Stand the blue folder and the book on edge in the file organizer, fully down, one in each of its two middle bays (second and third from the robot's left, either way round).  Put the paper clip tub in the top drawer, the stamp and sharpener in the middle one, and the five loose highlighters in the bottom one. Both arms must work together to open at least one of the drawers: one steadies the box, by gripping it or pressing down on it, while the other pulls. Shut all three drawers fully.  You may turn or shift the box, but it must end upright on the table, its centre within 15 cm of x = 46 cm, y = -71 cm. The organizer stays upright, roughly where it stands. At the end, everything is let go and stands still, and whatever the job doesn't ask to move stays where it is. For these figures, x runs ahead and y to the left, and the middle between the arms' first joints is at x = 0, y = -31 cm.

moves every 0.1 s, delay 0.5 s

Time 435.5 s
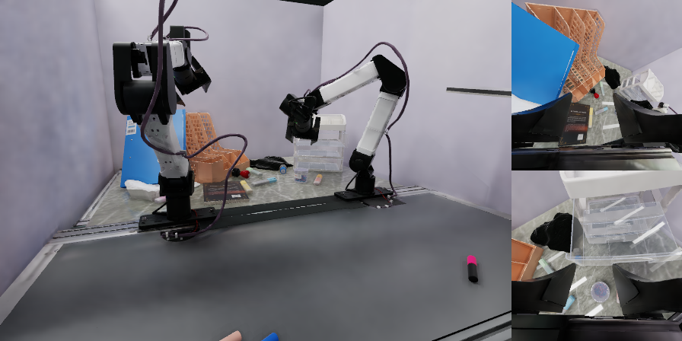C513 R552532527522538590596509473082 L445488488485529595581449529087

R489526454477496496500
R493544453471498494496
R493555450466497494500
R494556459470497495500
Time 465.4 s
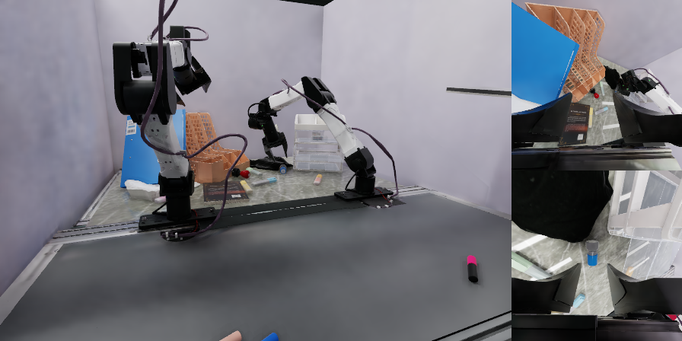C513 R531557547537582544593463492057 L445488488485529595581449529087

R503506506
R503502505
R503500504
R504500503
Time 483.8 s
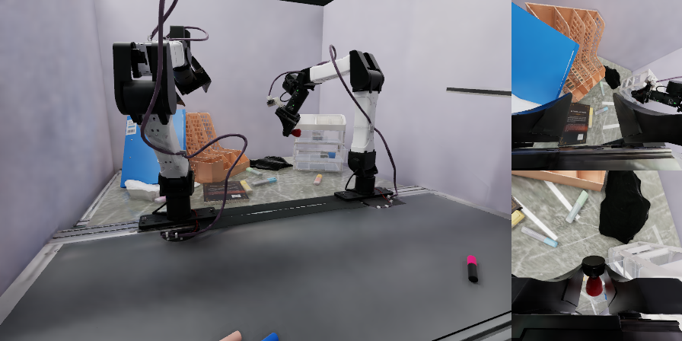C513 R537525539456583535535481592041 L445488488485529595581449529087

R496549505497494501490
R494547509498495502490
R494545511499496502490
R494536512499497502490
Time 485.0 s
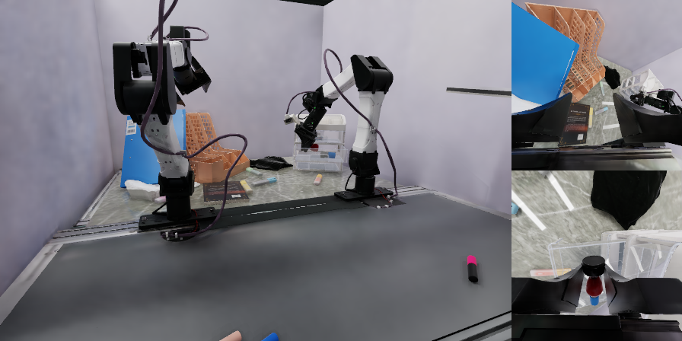C513 R555544543457584534524474594041 L445488488485529595581449529087

R499509499496499500490
R499502499
hold
R500498500
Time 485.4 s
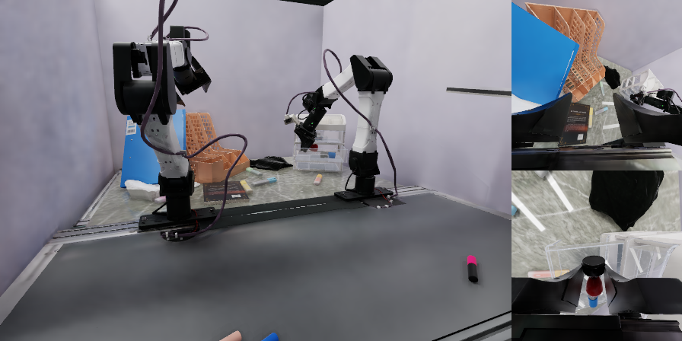C513 R554545544456583533523475594041 L445488488485529595581449529087

R500498500
hold
hold
hold
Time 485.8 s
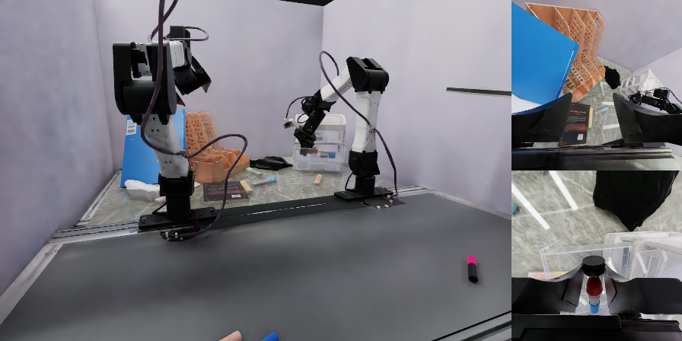C513 R554548543456585529523479595041 L445488488485529595581449529087

R500498500
R500498501
R500498501
R500497501
R499497502
R499498502
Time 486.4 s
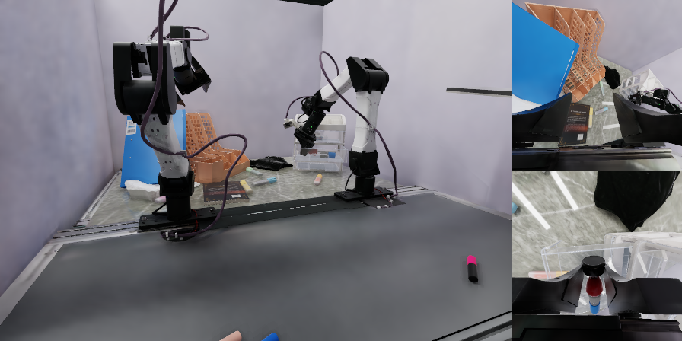C513 R554548543456585529522479595041 L445488488485529595581449529087

R500498501
hold
hold
hold
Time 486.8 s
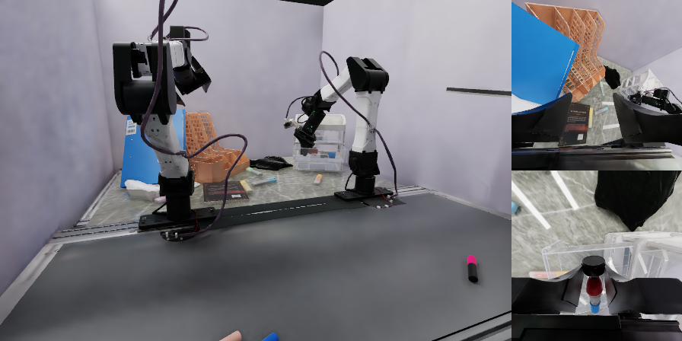C513 R554548543456585528522480595041 L445488488485529595581449529087

R500500500500500500515
R500500500500500500515
R500500500500500500514
hold
R500484498
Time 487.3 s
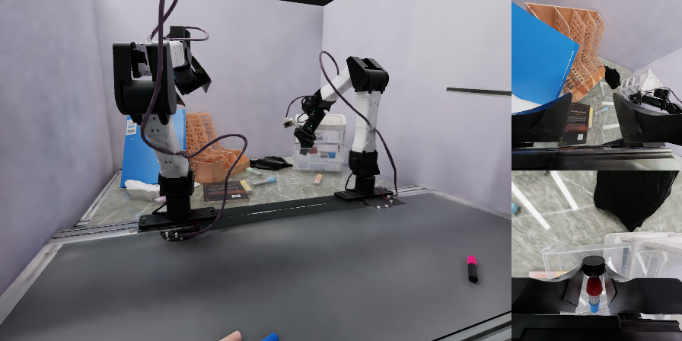C513 R554548543456585529522479595041 L445488488485529595581449529087

R499467495
R501450487501501498495
R505441477501502496495
R516460451499504488471
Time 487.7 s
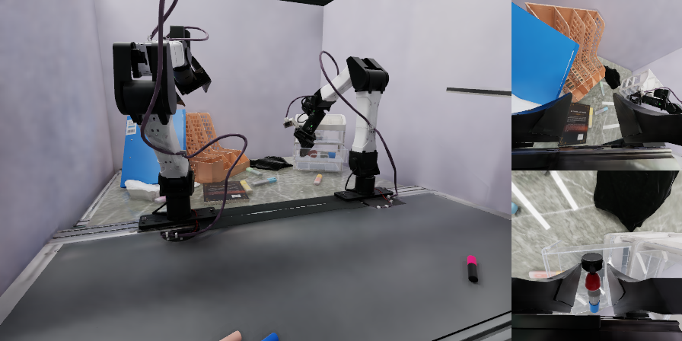C513 R554548543456585529522479595055 L445488488485529595581449529087

R526482432497507480474
R535507420496509474460
R541523418495512471474
R537540443500513474483
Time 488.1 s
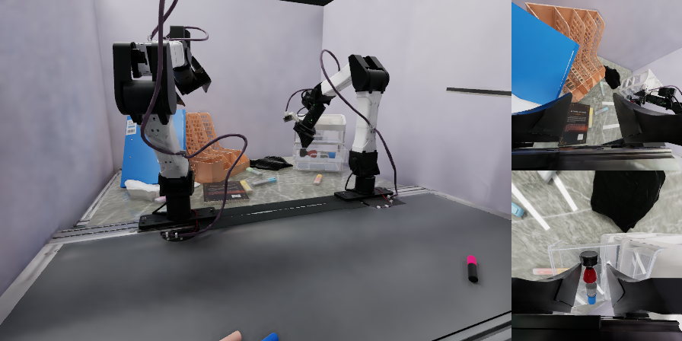C513 R554539544455584530522478595053 L445488488485529595581449529087

R530549468507513479500
R524549496513513484500
R517541515517511488500
R512520536521510493500
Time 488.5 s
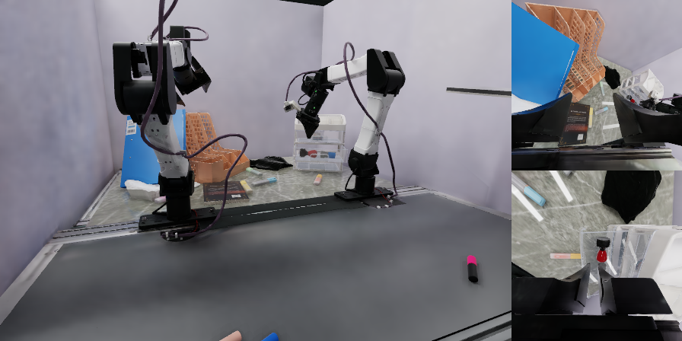C513 R556529527466588533518471594009 L445488488485529595581449529087

R510507547522508495500
R511500555524507493500
R515501560524506490500
R518502561525505488500
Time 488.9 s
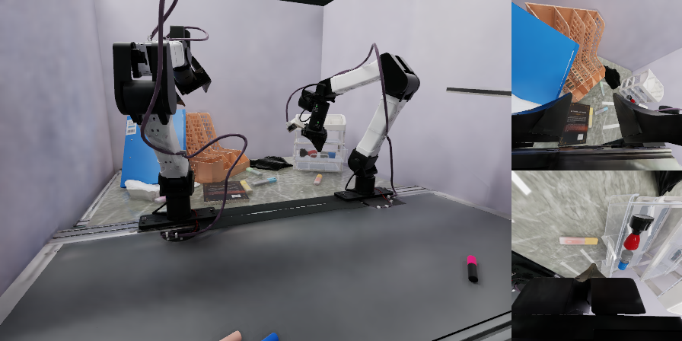C513 R564543513487593535516467593000 L445488488485529595581449529087

R519499564526505488500
R518495561526505489500
R517492557525505490500
R514490545521504492500
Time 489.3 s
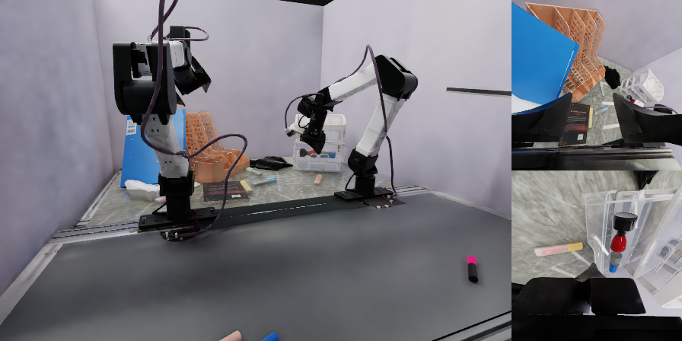C513 R565545524492585551520451585000 L445488488485529595581449529087

R512488536517504493500
R511487529514504495500
R511489525511504495500
R510491519509504496500
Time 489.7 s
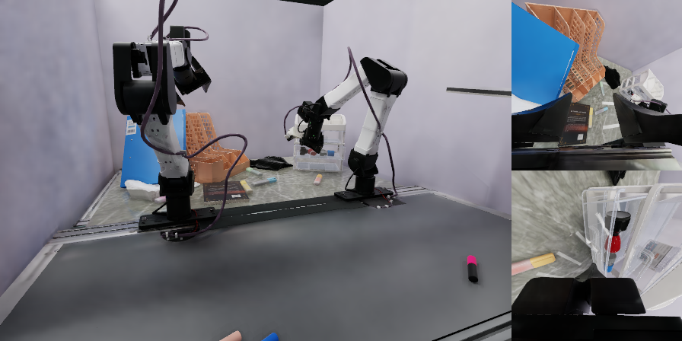C513 R569547540501575566517435574000 L445488488485529595581449529087

R508492513507504497500
R507491510506504498500
R506492508506504498500
R506492508506504498500
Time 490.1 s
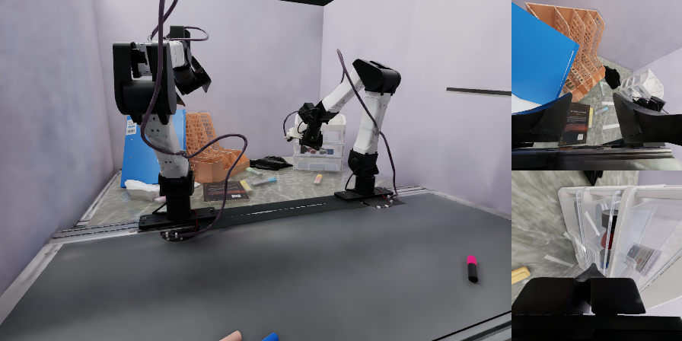C513 R571546549504567575515426565000 L445488488485529595581449529087

R506493508506504498500
R505494507505504499500
R504496505503503499500
R504496503503502500500
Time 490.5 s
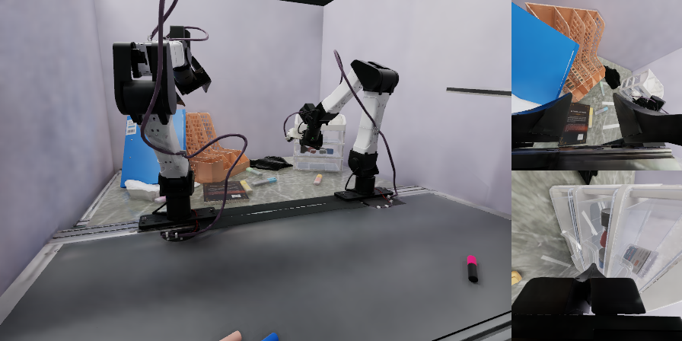C513 R571545551505565576513424564000 L445488488485529595581449529087

R503497502
R502497502
hold
hold
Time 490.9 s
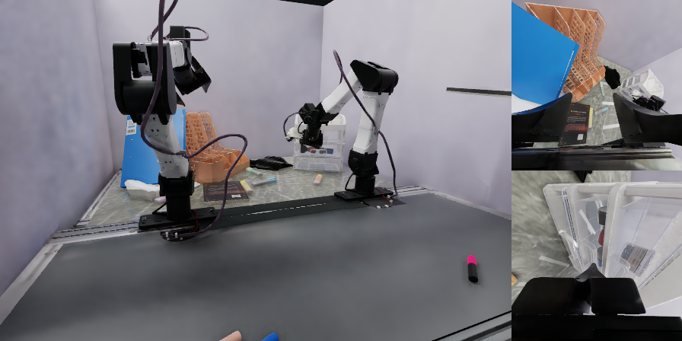C513 R572544552507563578513422561000 L445488488485529595581449529087

hold
hold
R496497484502500499500 L521502514502505503491
R492493469505501499500 L542505527504510506491
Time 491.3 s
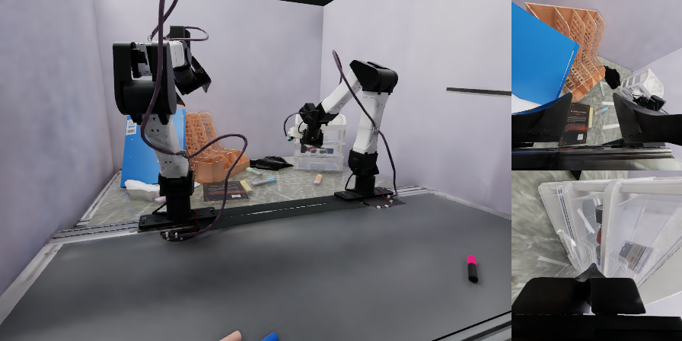C513 R573544553508561579514421560000 L445488488485529595581449529087

R489494464508504503514 L560507540507514508484
R487499463509507510508 L563510546508513510490
R490510476509513519516 L557509549509510511484
R491521485508517527506 L556501548512510511490
R489524491509518533518 L557494546515511510484
R486526494510518536512 L559492545516512509490
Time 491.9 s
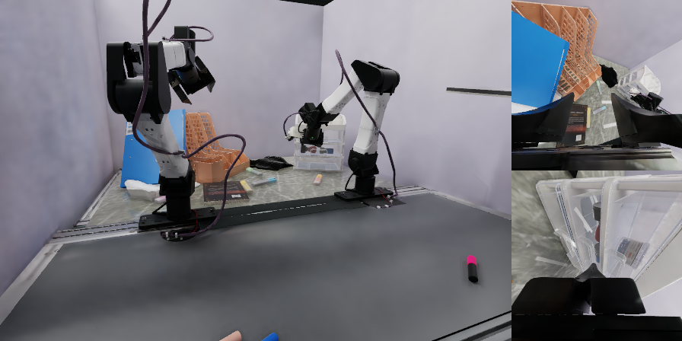C513 R572541550510557581513418556000 L453488491492526596584450521078

R484528495511518537520 L562490546516513509484
R483528496511518538512 L564487546516513509490
R482526496512518538519 L566480546517514508484
R483525497512518539511 L567478545517515507490
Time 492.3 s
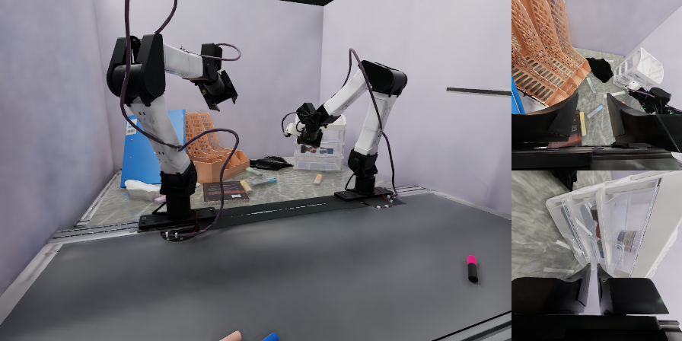C513 R569540545510548587532415543017 L474495505506525597591459505060

R483524496513517539519 L568480543517516507484
R484524496513517539512 L570483542516517508491
R483524496513517539520 L572487540515519508485
R483523497513517539512 L574488539514520509490
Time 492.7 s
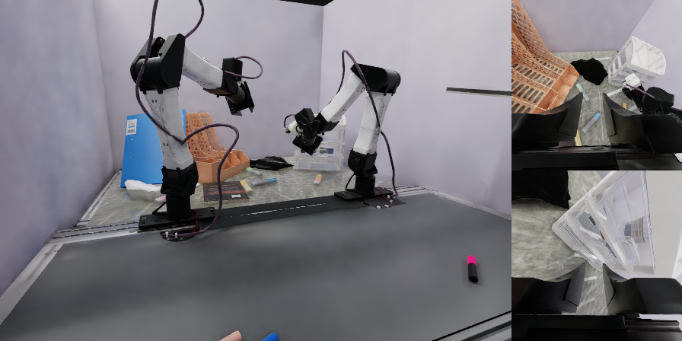C513 R565546545511540591564427524039 L493501519518521596594469489042

R484523497513518539519 L574489538513520509485
R485523496513518539512 L574491537513520509491
R489523500511515534514 L570496534512519509486
R492522506509513529507 L566502531509518509492
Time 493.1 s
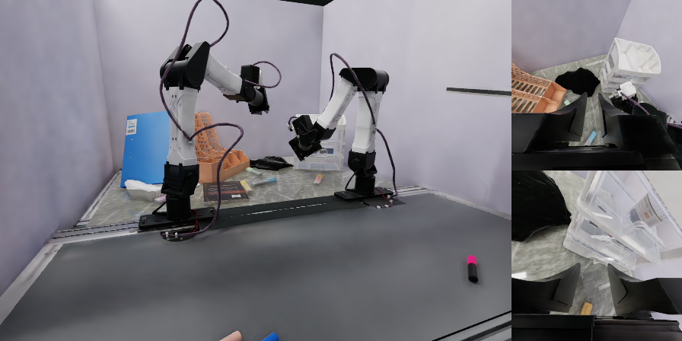C513 R561551546514531594587451502061 L512501534529513595594479474024

R498521517506508520505 L552512525506513508500
R501519526503504513500 L540519520502510507500
R500513522502502508500 L529525515500506505500
R495508513500498505500 L525524515499505504500
